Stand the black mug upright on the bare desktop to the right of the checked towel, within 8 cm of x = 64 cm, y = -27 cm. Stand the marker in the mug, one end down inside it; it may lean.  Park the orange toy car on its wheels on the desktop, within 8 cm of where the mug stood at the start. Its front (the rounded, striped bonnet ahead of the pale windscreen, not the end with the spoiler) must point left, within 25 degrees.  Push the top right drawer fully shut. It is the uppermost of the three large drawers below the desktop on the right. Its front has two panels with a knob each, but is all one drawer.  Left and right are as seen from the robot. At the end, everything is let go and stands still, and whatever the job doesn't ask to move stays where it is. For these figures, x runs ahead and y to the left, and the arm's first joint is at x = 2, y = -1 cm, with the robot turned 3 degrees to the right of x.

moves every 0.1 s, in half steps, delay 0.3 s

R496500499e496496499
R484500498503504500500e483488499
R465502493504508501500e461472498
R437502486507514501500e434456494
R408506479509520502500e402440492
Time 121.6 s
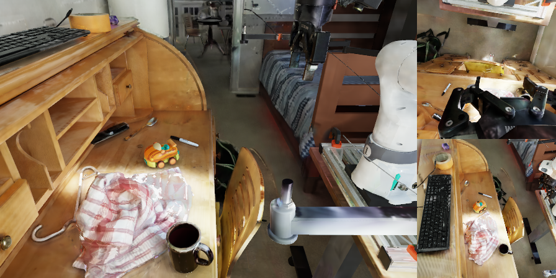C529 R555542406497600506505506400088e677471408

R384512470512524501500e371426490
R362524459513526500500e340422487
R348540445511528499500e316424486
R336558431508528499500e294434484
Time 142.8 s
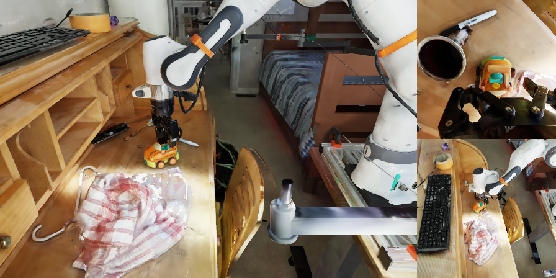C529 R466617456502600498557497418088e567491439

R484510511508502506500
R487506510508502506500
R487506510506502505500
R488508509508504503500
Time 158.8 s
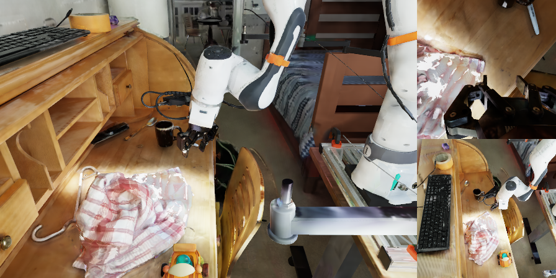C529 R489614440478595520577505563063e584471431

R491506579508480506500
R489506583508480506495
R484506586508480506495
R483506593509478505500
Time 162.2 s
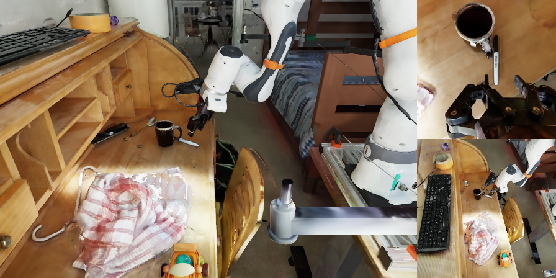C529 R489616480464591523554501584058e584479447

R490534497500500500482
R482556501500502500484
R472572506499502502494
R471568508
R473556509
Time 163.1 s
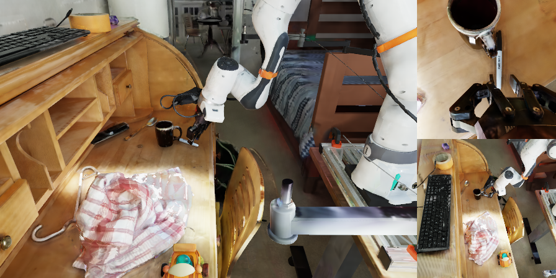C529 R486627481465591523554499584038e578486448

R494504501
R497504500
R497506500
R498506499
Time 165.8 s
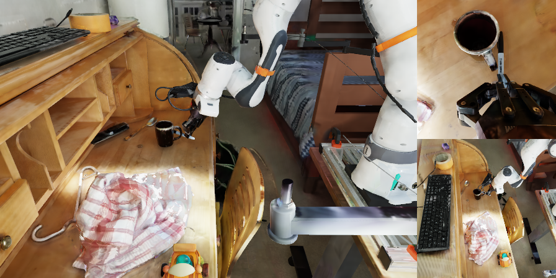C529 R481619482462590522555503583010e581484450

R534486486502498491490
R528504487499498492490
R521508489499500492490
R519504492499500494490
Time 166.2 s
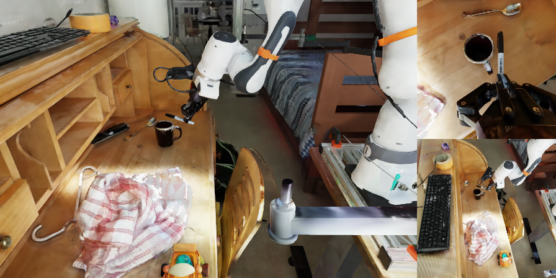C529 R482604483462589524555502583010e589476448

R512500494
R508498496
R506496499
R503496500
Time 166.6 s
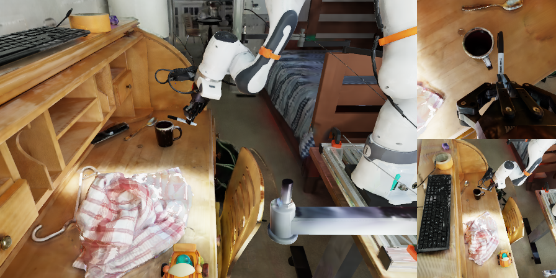C529 R484606482464590523555501584010e590475447

hold
hold
hold
hold
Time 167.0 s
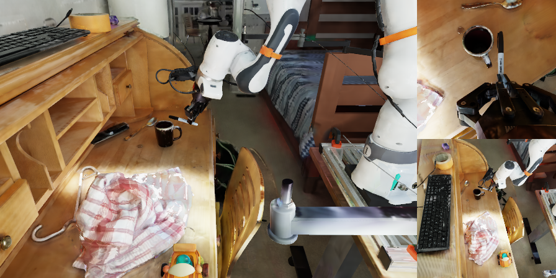C529 R485605481465591523555500584010e590474446

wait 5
R493492499493508499490
R490484497487516497490
R484468495477524497490
R480458497472530496490
R476448502471536498490
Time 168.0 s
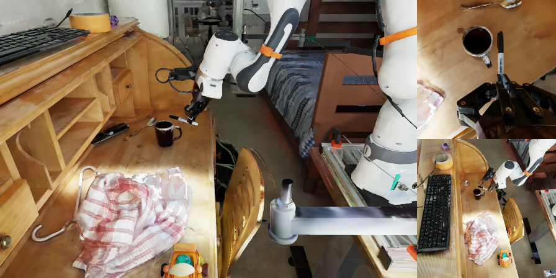C529 R485605481465591522557502582010e591474446

R475446503468538498490
R473446502468538498490
R472446501467538497490
R469448501467538497490
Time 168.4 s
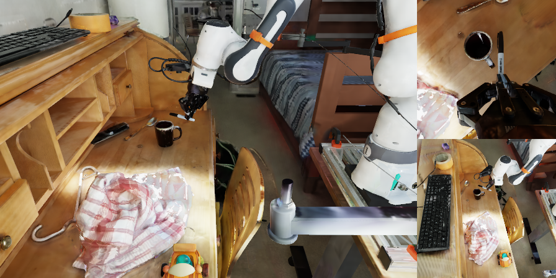C529 R483600479470594514570511571010e594473448

R467448500466540499490
R464450500466540499490
R463454502464544500490
R460456502463544499490
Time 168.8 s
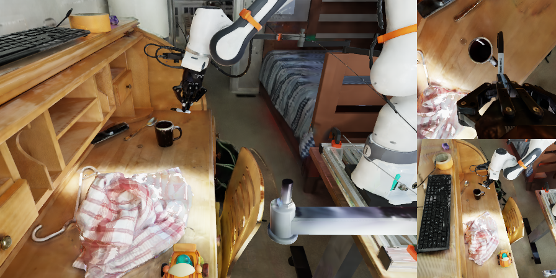C529 R480592478474597504583520553010e596472448

R459458501463546499490
R458458502461546498490
R455460503461546498490
R455460503461546498490
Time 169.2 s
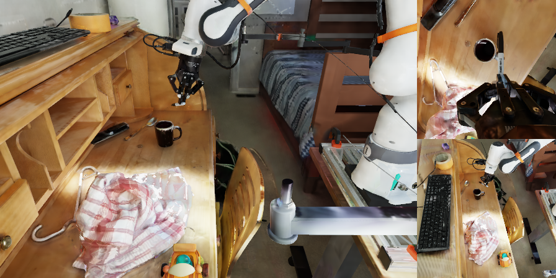C529 R477584477476597492592526529010e597473449

R452462503461546498490
R452464503461546498490
R450468502461546498490
R446476501461546498490
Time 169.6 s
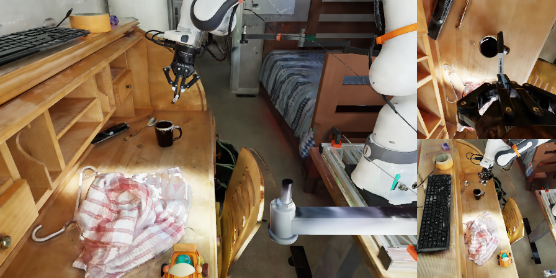C529 R473578476475595481596527508009e596474451

R442484500461546498490
R436496498461546498490
R433504498461546495490
R431514497461546495490
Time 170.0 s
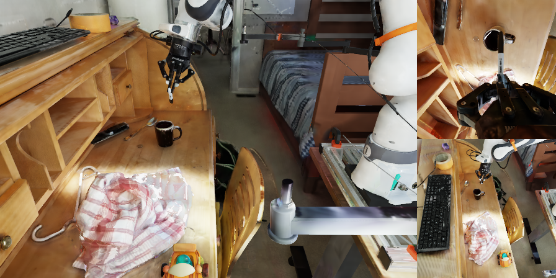C529 R468573474470590469595524479010e594478454

R432520500461546495490
R438524505464544495490
R443526511470540497490
R448526515475536496490
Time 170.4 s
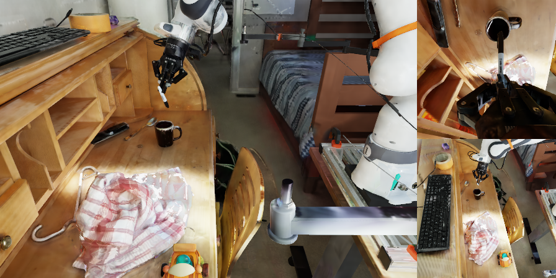C529 R461573471465585461589518459009e592482458

R456520517484528498490
R461518518488524499490
R462518519490522500490
R462518519490524500490
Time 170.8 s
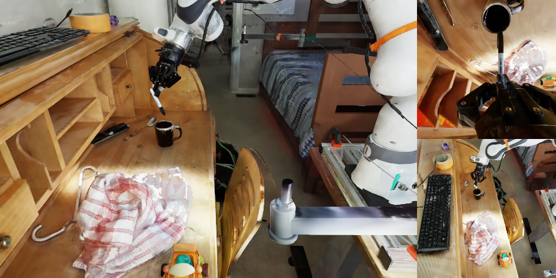C529 R456575469460579453582508443010e590486461

R464520517488524499490
R464522517488524499490
R468520518491520498490
R473518522496516499490
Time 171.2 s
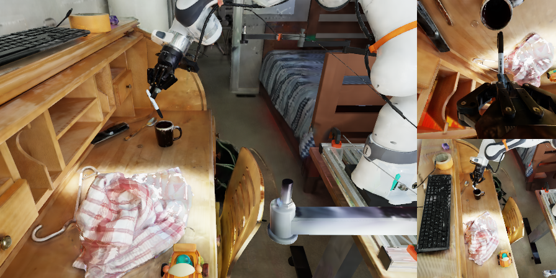C529 R453576469457576451577503437010e588489462

R477514523498512499490
R480512522500510500490
R480512522503510500490
R481512521503510500490
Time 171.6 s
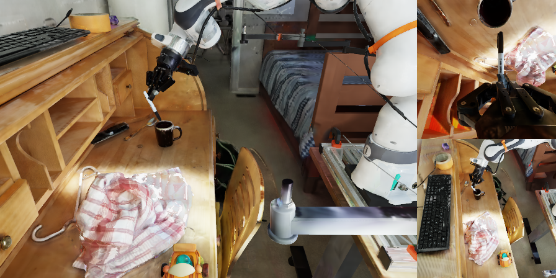C529 R451577468455574450574500433010e588490463

R485512516501508498490
R490508510
R494504508
R498502506
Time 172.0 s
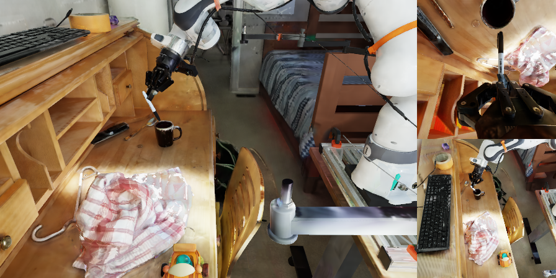C529 R450578470453574452572500430009e587491463

hold
hold
hold
hold
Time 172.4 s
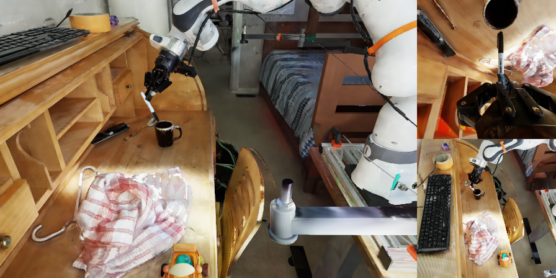C529 R448579471453574452570499429009e586492463

hold
hold
hold
hold
hold
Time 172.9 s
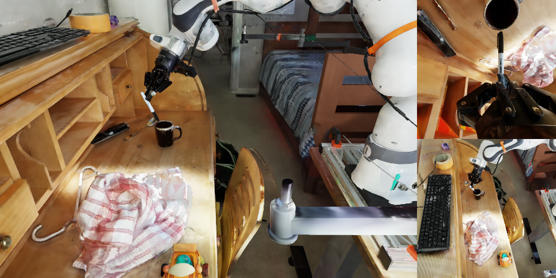C529 R448579471453574452570499429010e586492463

hold
R509522505
R516544512
R522570520
R524582524
R524580524
R518564519501496506490
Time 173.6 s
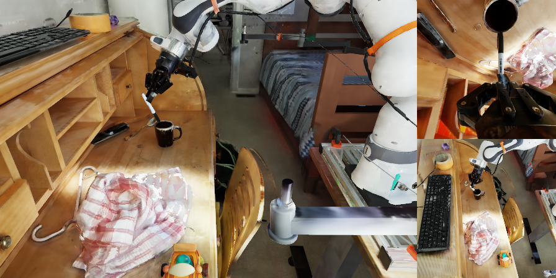C529 R449582472454575453570499429010e586493464

R516550515502496507490
R513538513502496507490
R511532511504496505490
R513528510502496504490
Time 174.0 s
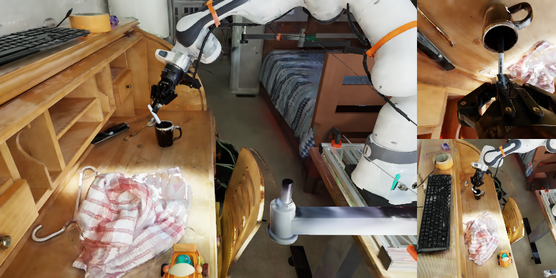C529 R452593475454575452570497428010e585498467

R511524509502496504490
R511522509502496504490
R510522510504496505490
R510522510504496505490
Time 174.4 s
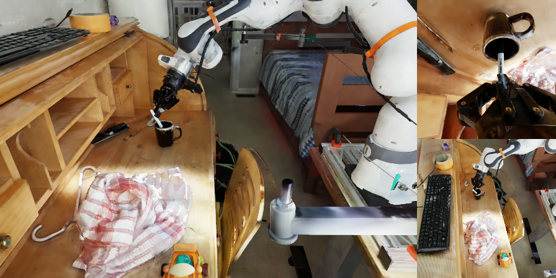C529 R454597477454575452570497428010e585500468

R508520509504496505490
R508516506502496504490
R505510504502496504490
R505506504502496504490
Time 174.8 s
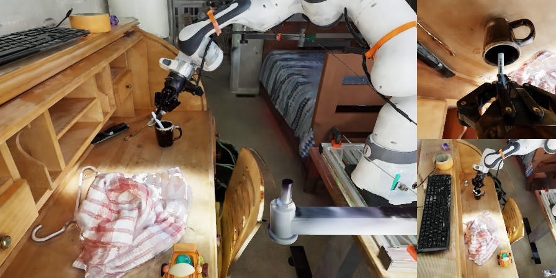C529 R454600478454575453570498428010e586501469

R505504504504496505490
R503504502504496505490
R503504502502496507490
R504504501
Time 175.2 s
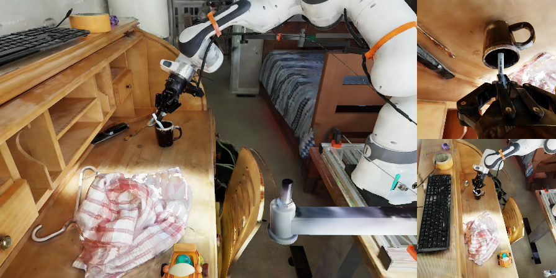C529 R455601478454575452570497428010e586502469

R504502501
hold
R498496496
R496494495
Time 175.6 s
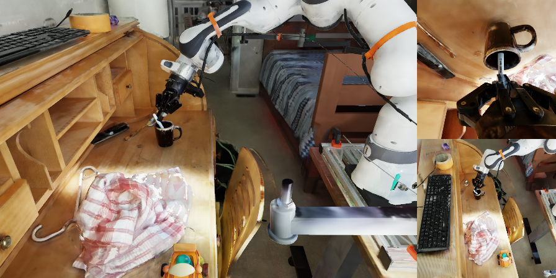C529 R455602478453575453571500429010e586502470

R496494495
R498496496
hold
hold
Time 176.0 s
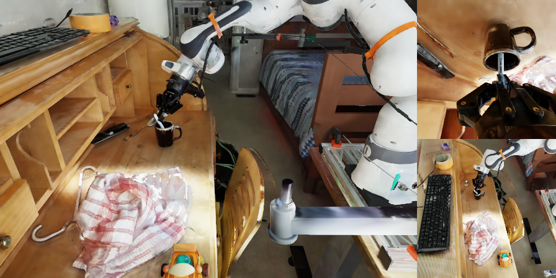C529 R456602478453575453571500430010e586502470

hold
hold
hold
R500500500501500498536
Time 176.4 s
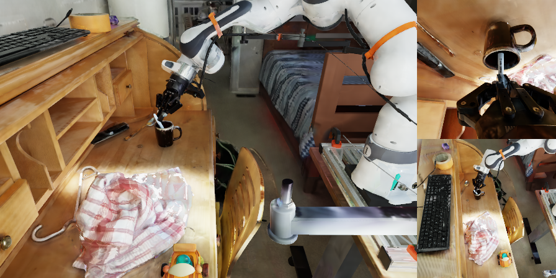C529 R455602478453574452571500430010e586502470

R500500500501500498536
R500500500501500498535
R500500500501500498526
R500500500501500498517
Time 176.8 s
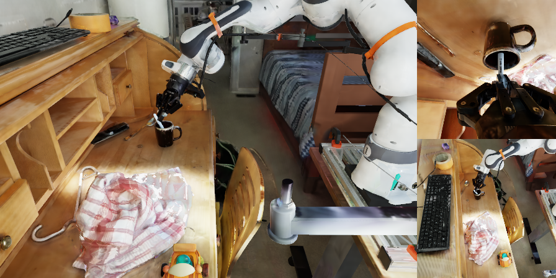C529 R455602478453574452571500430014e586502470

R500500500501500498508
hold
hold
hold
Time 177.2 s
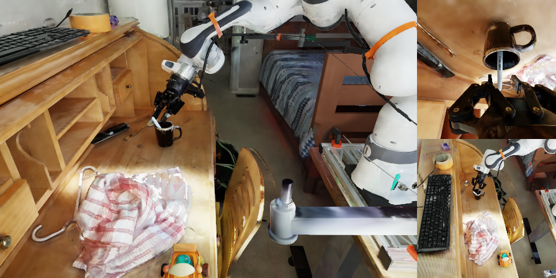C529 R455602478453574452571500430045e586502470

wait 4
R515476519
R530454533
R554446545500504497500
R578448546498508496500
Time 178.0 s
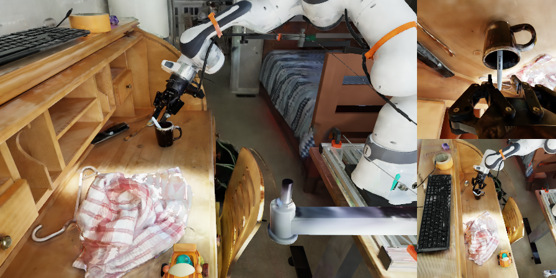C529 R455601478453574452571500430045e587501470

R585458531495508494500
R594486513493512492486
R597508499495518491486
R601526495497522490489
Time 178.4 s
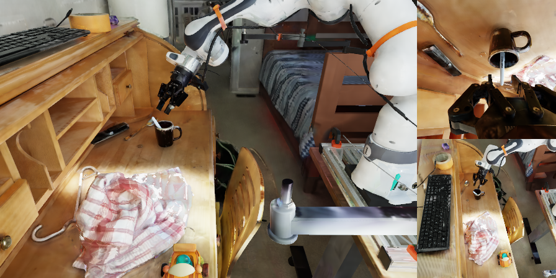C529 R460596486451575456569503427045e591497470

R579524490499520492500
R580524491499520492490
R581524494499522492490
R590526499501526493493
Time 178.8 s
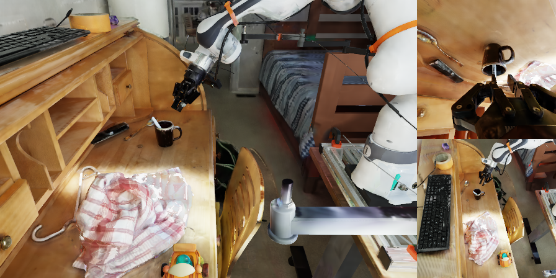C529 R472597490450577460562500422031e598491470

R574518497499522494500
R576522496499522494490
R578524497501524493490
R584530500501526493491
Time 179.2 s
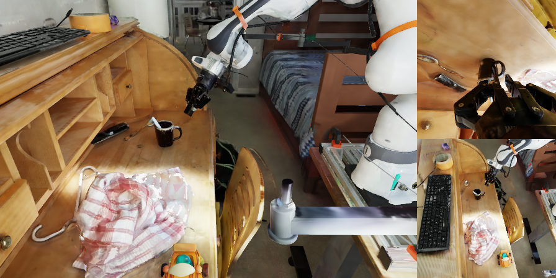C529 R483602492449579466554498416021e603486468

R568522497499522494500
R567528499499522494488
R566534500499524494488
R569542503501528493491
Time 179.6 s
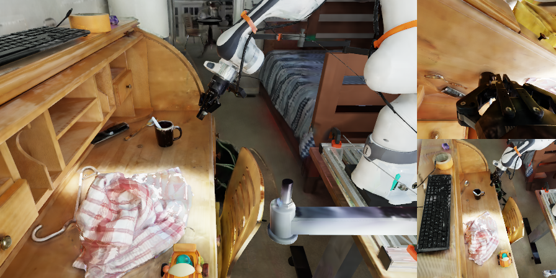C529 R496609494449582474543498410011e608483468

R557534499499522494500
R553542501498524493500
R552550505499526492500
R555562510501528493499
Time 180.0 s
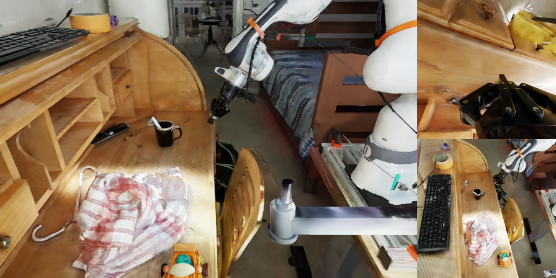C529 R505614496449584480533498406000e611483468

R539552505499522494499
R530564503498522496499
R522572507498526496499
R523586510499528494499
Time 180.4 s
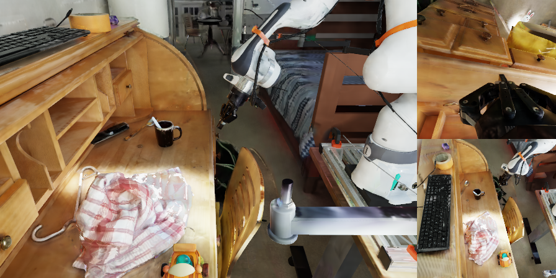C529 R515622499451586489520498402000e612484469

R515574504498522496499
R510578503498522496499
R508582509498524496499
R509592515498528496499
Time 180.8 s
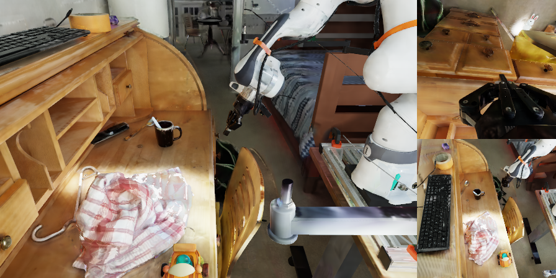C529 R521631501453588495510499401000e611488472

R501578511497522498499
R496582512497524498499
R491584515498528496499
R472578513498524499499
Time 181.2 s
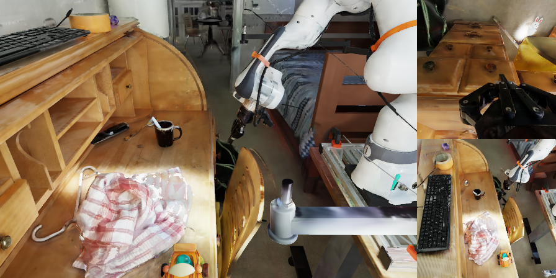C529 R526643503457590501498500400000e608496477

R451574508497516500499
R450554502498508503499
R453538502498506503499
R456524501498506503499
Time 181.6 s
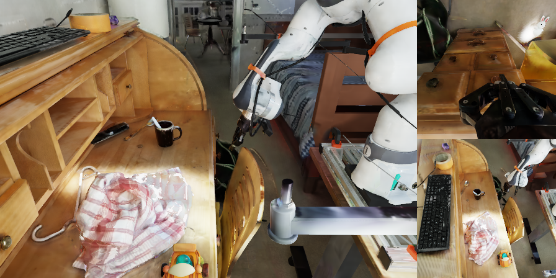C529 R526652505459591505489501401000e604503479

R458518502497506500499
R456514498
R464514495
R465514490496502502499
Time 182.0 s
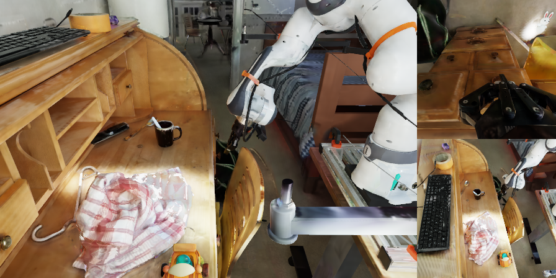C529 R521655506459591506488502401000e599507479

R469514491493502502499
R471514492493502502499
R465514493493502502499
R461514492493502502499
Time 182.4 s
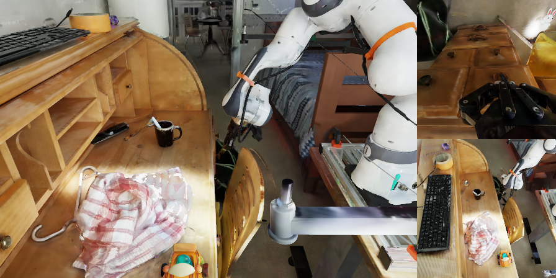C529 R517655506459591508487503401000e595508478

R456514491493502502499
R459514491493502502499
R465514493493502502499
R471514492490502503499
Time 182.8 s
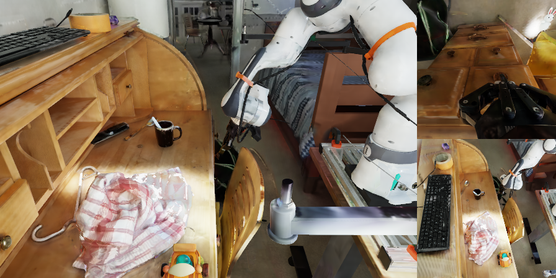C529 R516655506459591508487503401000e594508478

R475514493490502503499
R478514493490502503499
R479514491493502502499
R481514492493502502499
